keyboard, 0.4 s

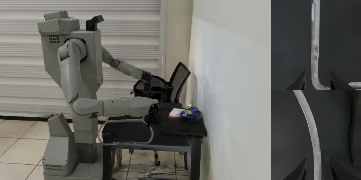R 116 787 1416, 1 93 38, 100 1 -4, 35. L 97 784 1859, -4 97 -24, -99 0 16, 35. Camera 830, 0 34 94, 100 0 0

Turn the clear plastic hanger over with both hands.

R> a1 f10 w1 L> f10 w1
